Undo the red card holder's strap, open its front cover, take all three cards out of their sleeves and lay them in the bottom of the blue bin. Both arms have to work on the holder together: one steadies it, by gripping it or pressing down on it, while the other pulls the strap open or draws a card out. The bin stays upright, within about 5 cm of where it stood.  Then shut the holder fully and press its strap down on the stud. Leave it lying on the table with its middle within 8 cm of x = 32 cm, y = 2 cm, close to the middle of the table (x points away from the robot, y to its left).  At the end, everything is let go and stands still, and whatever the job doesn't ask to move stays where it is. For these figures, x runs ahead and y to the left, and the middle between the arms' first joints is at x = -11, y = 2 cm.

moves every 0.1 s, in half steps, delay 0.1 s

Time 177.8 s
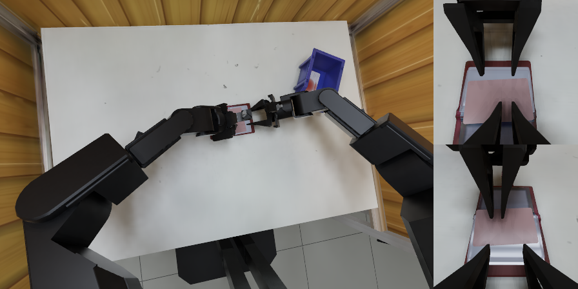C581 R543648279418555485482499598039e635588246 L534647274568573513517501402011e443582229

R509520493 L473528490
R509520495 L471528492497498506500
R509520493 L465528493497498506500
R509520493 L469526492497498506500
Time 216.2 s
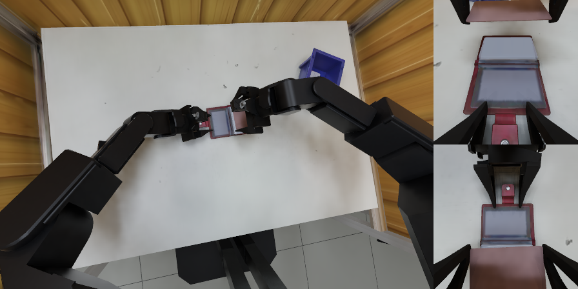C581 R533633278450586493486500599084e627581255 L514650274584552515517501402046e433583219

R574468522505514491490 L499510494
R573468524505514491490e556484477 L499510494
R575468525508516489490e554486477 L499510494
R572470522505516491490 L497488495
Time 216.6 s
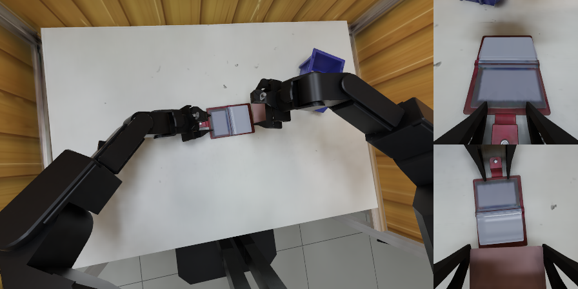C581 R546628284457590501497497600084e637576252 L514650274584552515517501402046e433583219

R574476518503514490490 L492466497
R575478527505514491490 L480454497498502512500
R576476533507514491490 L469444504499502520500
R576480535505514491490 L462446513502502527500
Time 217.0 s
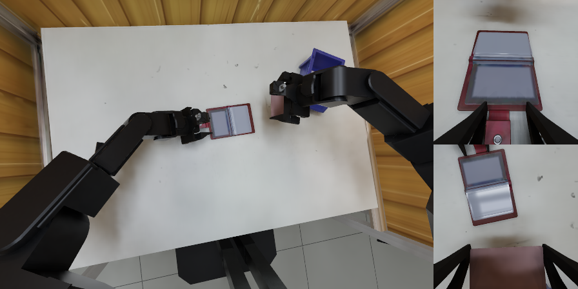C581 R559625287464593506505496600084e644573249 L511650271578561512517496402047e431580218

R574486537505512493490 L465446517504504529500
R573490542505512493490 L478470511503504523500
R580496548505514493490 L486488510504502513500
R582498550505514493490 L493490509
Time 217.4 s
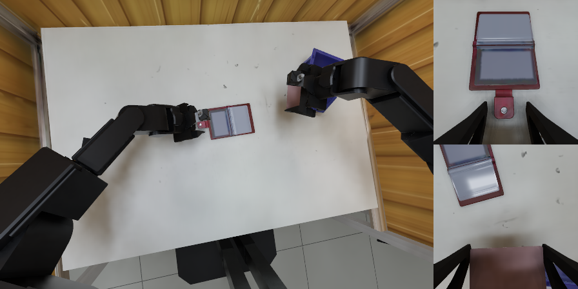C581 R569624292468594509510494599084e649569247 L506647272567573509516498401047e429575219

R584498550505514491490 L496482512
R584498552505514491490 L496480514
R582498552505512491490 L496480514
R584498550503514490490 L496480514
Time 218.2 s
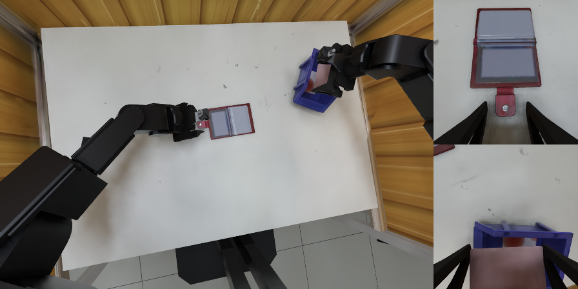C581 R595624310479597516521488597084e653563246 L505647272566574510515499401047e429574219

R564526533501510492490e501512496 L498494502
R537542521500508498490 L498496502
R518560504
R499566494
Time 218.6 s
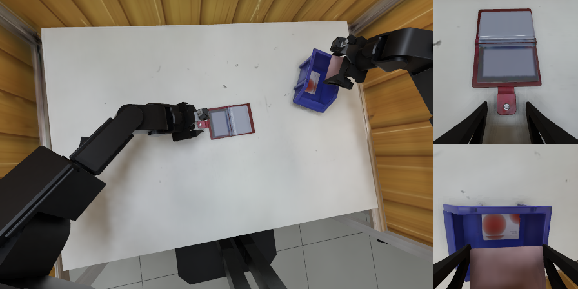C581 R604627316483596520526485595084e653563245 L505646272566574510516500401047e429574219

R497564495
R502560498
R505558495
R505548491
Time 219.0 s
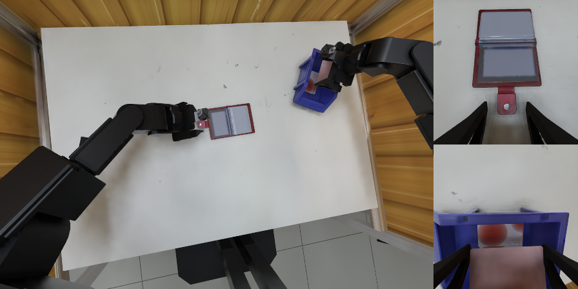C581 R603637318482596521526485595084e650567247 L505646272566574510515500401047e429574219

R503544490
R503540492
R503538492
R501532490
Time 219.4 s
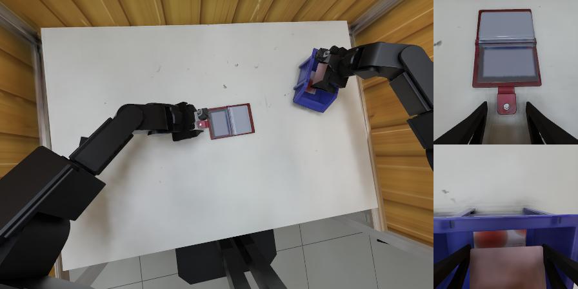C581 R604641318482596520527485595084e648569247 L505646272566574510515500401047e429574219

R501530490
R501532490
R501534490
R502534488
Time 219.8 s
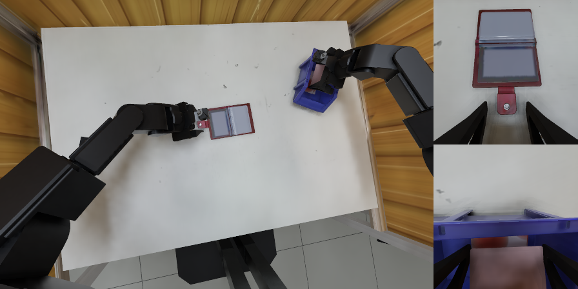C581 R604644319482596520527485595084e647570248 L505646272566574510515500401047e429574219

R502526488
R504520488
R501518490
R501518490
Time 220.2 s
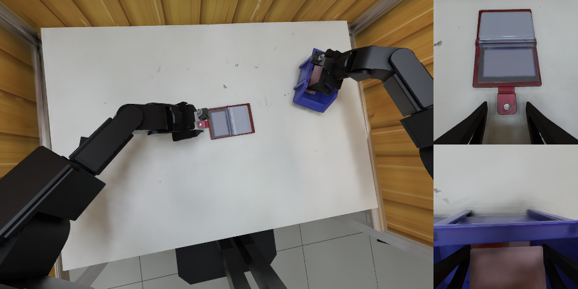C581 R604645318482596520527485595084e647570248 L505646272566574510515500401047e429574219

R501516490
R501516490
R499514490
R499508494
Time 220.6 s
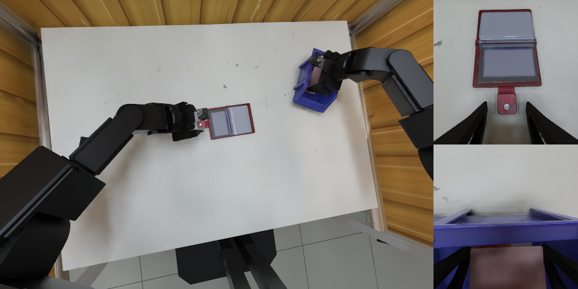C581 R604647318483597519526486595084e647571248 L505646272566574510515500401047e429574219

hold
hold
hold
R500500500500500500514 L500500500500500500464
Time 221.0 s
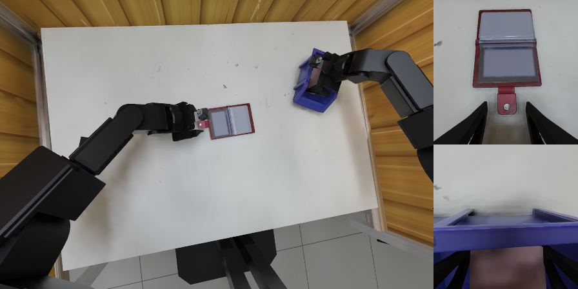C581 R604647317483597519526486596084e646571248 L505646272566574510515500401047e429574219

R500500500500500500511 L500502500500500500464
R500500500500500500507 L500502500500500500477
hold
hold
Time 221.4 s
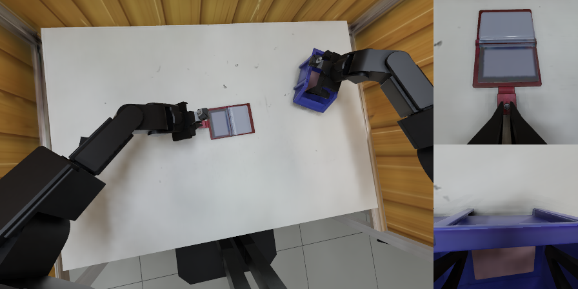C581 R604647317483597519526486596094e646571248 L505646272566574510515500401008e429574219

hold
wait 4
R499470496
R499440494
R492444499
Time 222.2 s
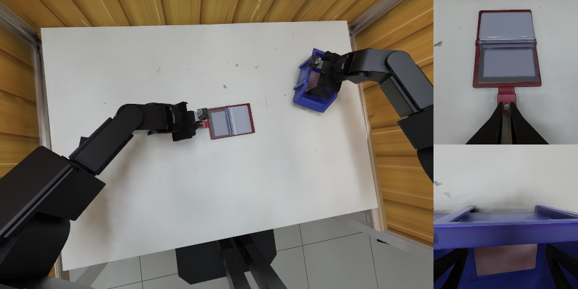C581 R603646316485597517526488596094e647571248 L505646272566574510515500401009e429574219

R514436504
R518418504
R515426510506502501500
R507424511508500503500
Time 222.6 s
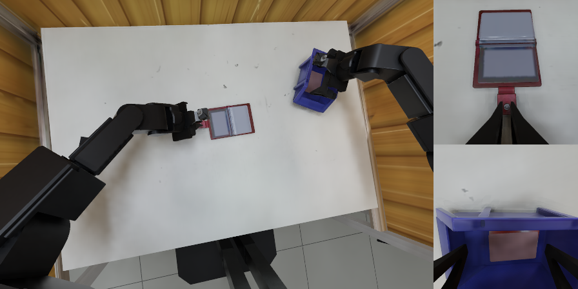C581 R602638313484598515525489596094e650569246 L505646272566574510515500401009e429574219

R504422499
R510434503
R488446496507500507500
R463466475503498508500
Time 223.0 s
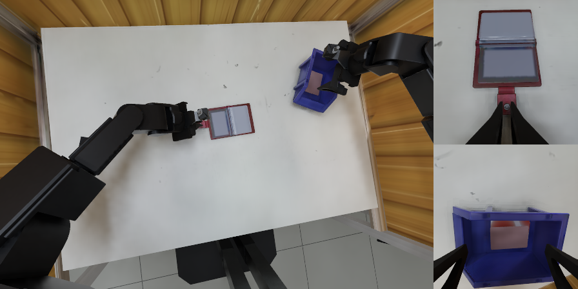C581 R600627313483597517525488596094e652565245 L505646272566574510515500401009e429574219

R449470463501494510500
R447482458500494512500e508520485
R449490459499496510500e506524485
R442492456498494512500
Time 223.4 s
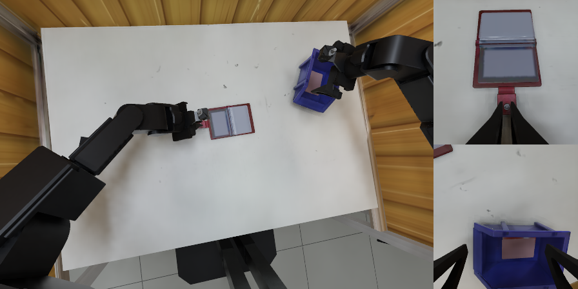C581 R589624306477596516522489597094e653567244 L505646272566574510515500401009e429574219

R459488472501496508500
R454486471501494510500
R442488466498494512500
R427490456498492514500
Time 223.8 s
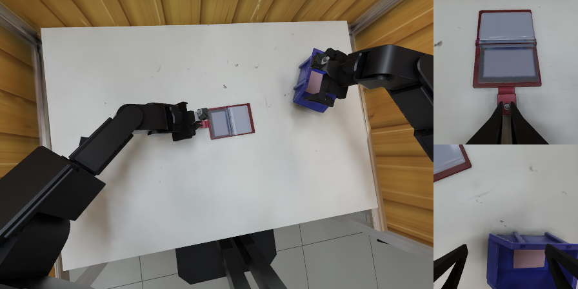C581 R581623300472595516521490597094e653570243 L505646272566574510515500401009e429574219

R446492466499494510500
R450494467498492512500
R446494466498492514500
R432498454498490518500
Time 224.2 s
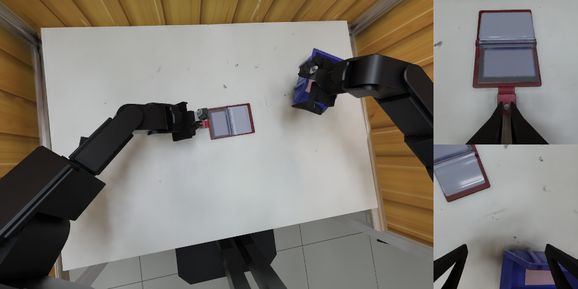C581 R572623294465593514517492598094e651574243 L505646272566574510515500401009e429574219

R432508454496482526500
R443518458496478532500
R469532476494482529500
R482540487494484529500
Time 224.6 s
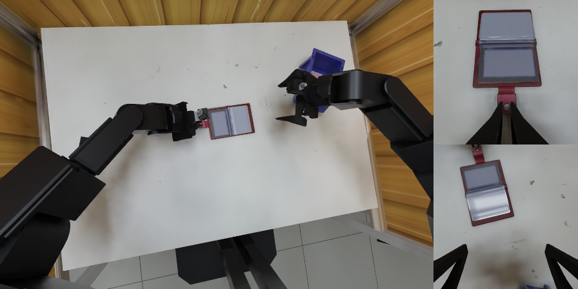C581 R558625284444583504501496600094e649579242 L505646272566574510515500401009e429574219

R492544497492486529500
R494544497492486529500
R496546501492488525500
R496544501493490521500
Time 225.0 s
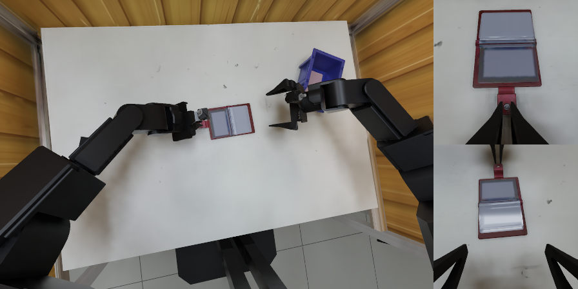C581 R555634282428569492487499599094e646585241 L505646272566574510515500401009e429574219

R495534505496494518500
R499526508497500510500
R501522508
R501518506
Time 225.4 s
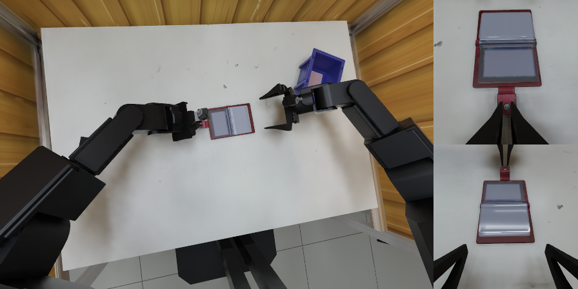C581 R554639282423563488484499599094e643589241 L505646272566574510515500401009e429574219

R499514504498500502500
R499514504
R499514506
R499514504500502502500
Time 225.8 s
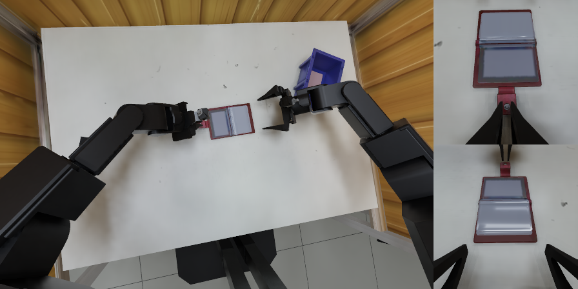C581 R553643282423562487483500599094e641590241 L505646272566574510515500401009e429574219

R502512502
R501506504
R503500505
R501498506
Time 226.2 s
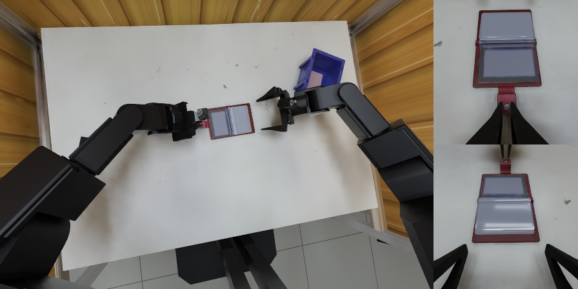C581 R553645281423562487483500599094e641591241 L505646272566574510515500401009e429574219

R501496506
R501498506
R501498504
hold
hold
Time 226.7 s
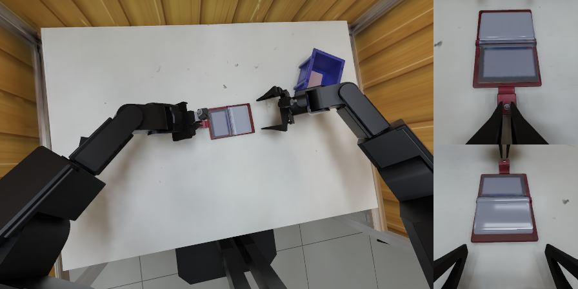C581 R553645282422562487483500599094e641591241 L505646272566574510515500401009e429574219

hold
R500498502500500500466 L502510500498498500500
R500498500500500500466 L502520500498496500500
R500498500500500502480 L502518502
L503524494
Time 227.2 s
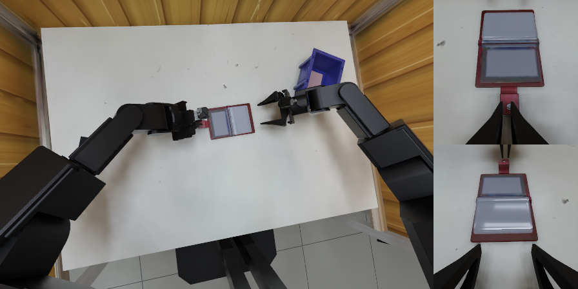C581 R553644282422561487484500599057e641591241 L505647273566574512517500401009e429574219

L503524492
L503526490
L503528490
L503530490
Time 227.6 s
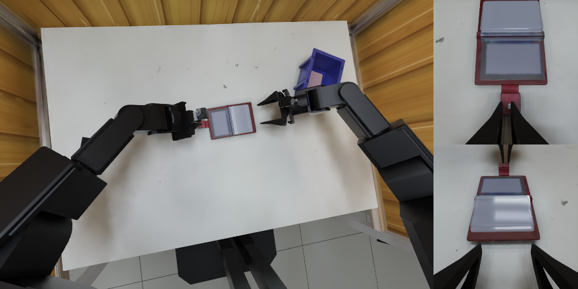C581 R553644282422561487484500599059e641591241 L504649274566574512517501401009e429575219

L506530489
L506522489
L508520489
L508518489
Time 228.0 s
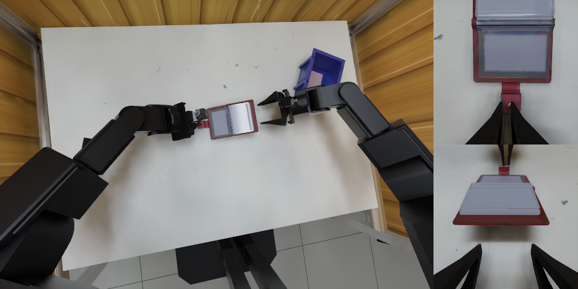C581 R553644282422561487484500599059e641591241 L504650274567573513518501402009e429576219

L508518489
L508518489
L508518489
L508518489
L508518489
R473496492500498500500 L508518489
R446490484 L508518489
R420474479499496504500 L508518489
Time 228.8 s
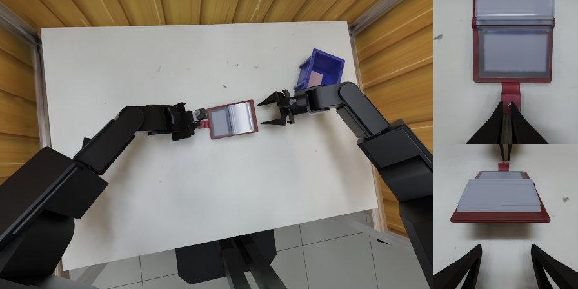C581 R552645282423563488485500599059e640592241 L504650274567573513518501402010e429576219

R417466470499492504500 L508518489
R429460476499494504500 L508518489
R434454481501494504500 L508518489
R434458483501494504500 L506518489
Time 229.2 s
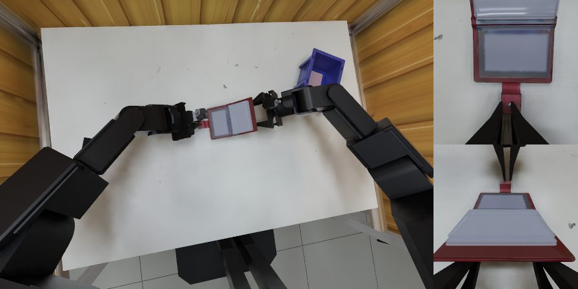C581 R540641279423563486484502599059e634594243 L504650274567573513518501402010e429576219

R430458484503496505500 L506518489
R430466484503496505500 L508518489
R430474480501494506500 L506518489
R453480487499496504500 L506518489
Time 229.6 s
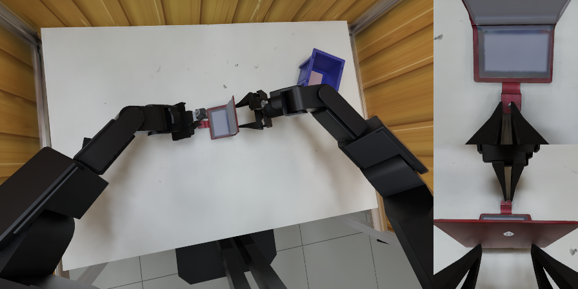C581 R529637277423563487484501599059e629595244 L504650274567573513518501402010e429576219

R477484493 L506518489
R496488501 L506510489
R498488502 L505502491
R498488502 L505494493
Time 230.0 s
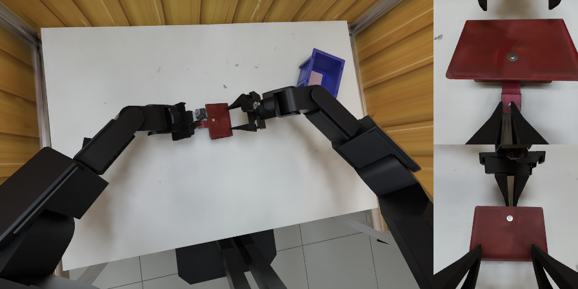C581 R525636275423562486483501598059e626596245 L504650274567574513518501402010e429576219

R498488502 L503488494
R498504502501498504500 L495476493499496504500
R498520500501498506500 L489464490499492506500
R504526501 L491470489
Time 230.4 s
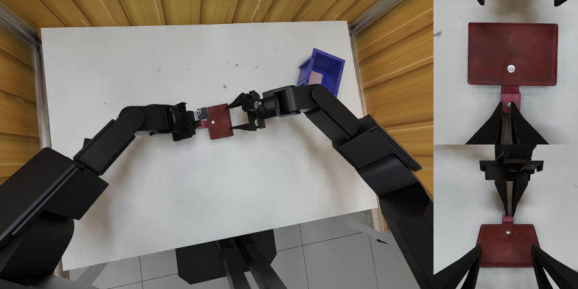C581 R524634275421559485481499598059e626596246 L504649273564576512520499402010e429575218

R500526500496502501500 L484482488499490504500
R497526495 L483486490499482508500
R497532494496500501500 L482484481499484506500
R497526492e490522486 L491492479497490504500
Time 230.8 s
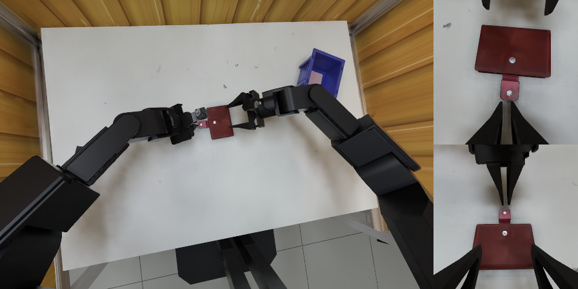C581 R525637277420558486481498598059e626596246 L501646272558579518530500404010e425574215

R499526494e492522487 L498500484497496504500
R495524495497502504500 L499502490497496504500
R497526495 L497508492497496504500
R499528494495502503500 L498512488497496504500
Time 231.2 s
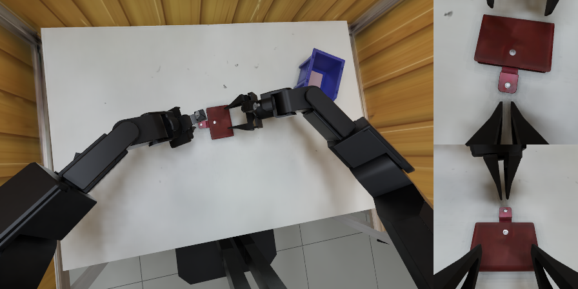C581 R524640276419557485481498598059e625599244 L499647270554582520534500406010e424574213

R497524494 L498508488
R499518494 L502502488
R497512494 L501498492
R497510494 L499500494
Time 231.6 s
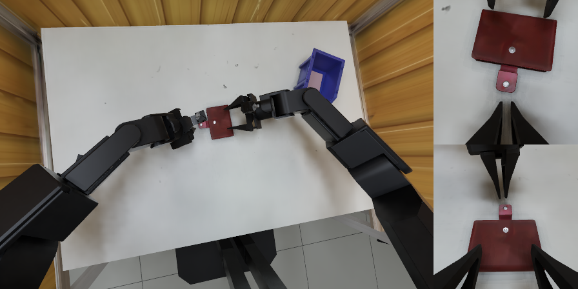C581 R524642276418556485482499598059e624599244 L499648270553583520536500407010e424574213

R497510494 L499500494
R497510494 L499500494
R499508496 L499500494
R500504498 L497500495
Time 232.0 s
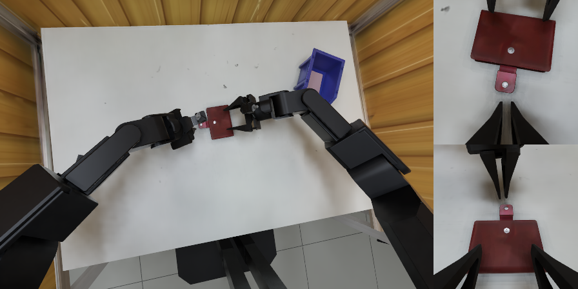C581 R524643276418555485482500598059e624600243 L499648269553582520535500407010e424574212

hold
hold
hold
hold
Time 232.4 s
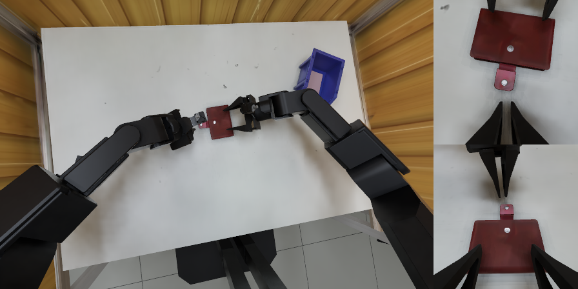C581 R524643276418555485482500598059e624600243 L499648269553583520536500407010e424574213

R500510500 L501502504498510502500
R500518502500498500500 L503502508498518500500
R502524500 L497504524502518502500
R504522501 L497498534506516503500
R504516499 L500494530504512503500
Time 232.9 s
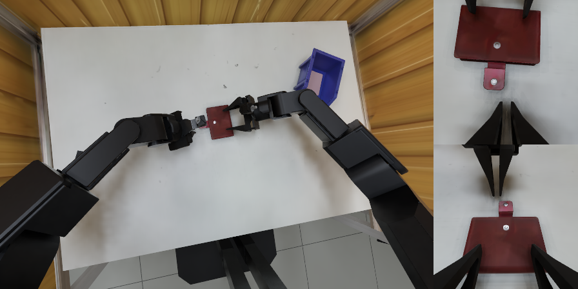C581 R524646277418555485482499598059e623601243 L499649268555582512523499403010e425574215

R505518497 L501502522502506502500
R505520495 L501504520
R505524493 L504504517
R507526493 L504504515
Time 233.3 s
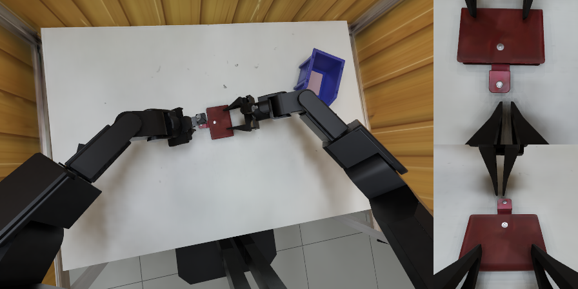C581 R525647277417553485481498598059e623601243 L499651269555583510520499402010e427574217

R507524491497498494500 L504502513
R507524491497498494500 L503500510
R505524493499498494500 L503500510
R505524493499500494500 L503500510
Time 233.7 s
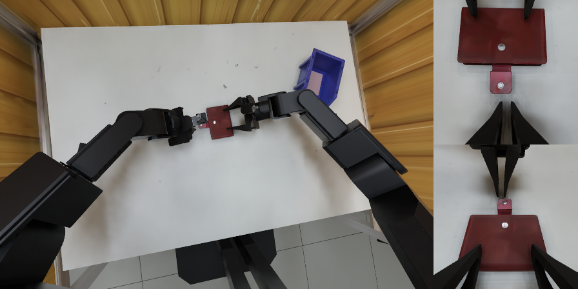C581 R525647277416552485481498598059e623601243 L500651269555583510520499402010e427574217

R507524493497500492500 L503498510
R505524491497498492500 L501494510
R505524491497498494500 L499496508
R507524493497500494500 L499498504
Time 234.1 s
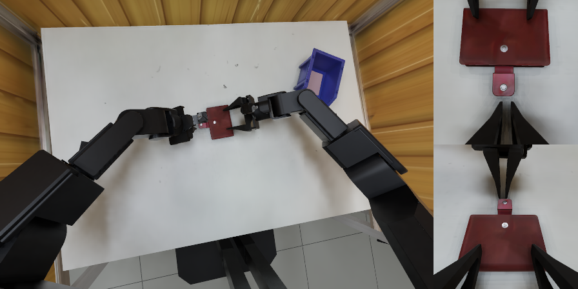C581 R524647277417553485481498598060e623601243 L500651270555583511520499402010e428574218

R507524493499500494500
R507524491499498494500
R507524491499498494500
R507524491497500492500 L504500503
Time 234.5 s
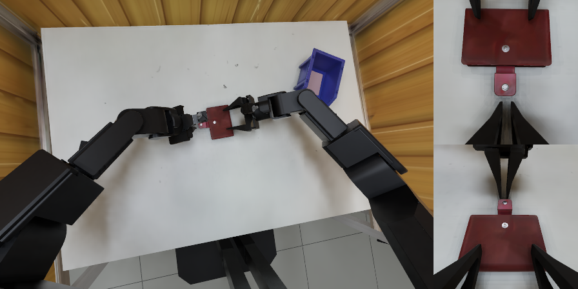C581 R524647277416553485481498598060e622601243 L500651271555583511520499402010e428574218

R507524491497500492500 L507502505
R507524491497500494500 L513502506
R507524491499498494500 L514504504
R507524491499498494500 L508502501
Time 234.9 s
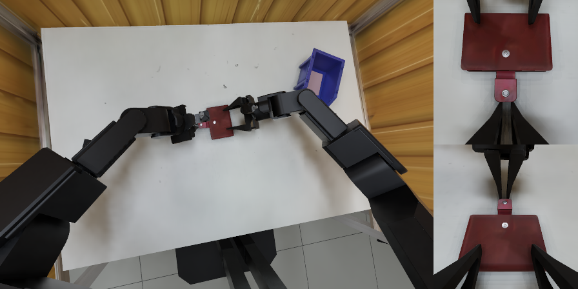C581 R524647277417553485481498598060e622601243 L502651271555583510519499402010e429574219

R507524491497500494500 L506502499
R507524491497500494500 L506500499
R507524491497500494500 L506500499
R507524491497500494500 L506500499
R507524491497500494500 L506500499
R507524491497500494500 L506500499
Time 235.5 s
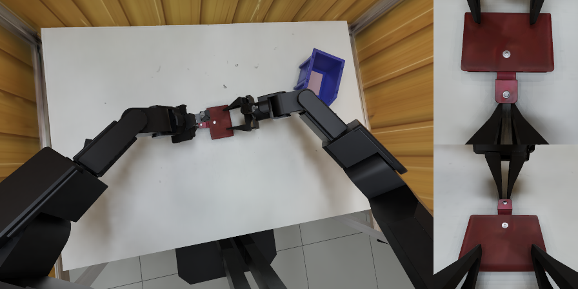C581 R524647277417553484480498598060e622601243 L502651271555583510520499402010e429574219

R507524491497500494500 L504500499
R507524491497500494500 L504500499
R507524491497500494500 L504500499
R507524491497500494500 L504500499
R507524491497500494500
R507524491497500494500
R507524491497500494500
R507524491497500494500 L504490501
R507524491497500494500 L506480503
R507524491497500494500 L506474503
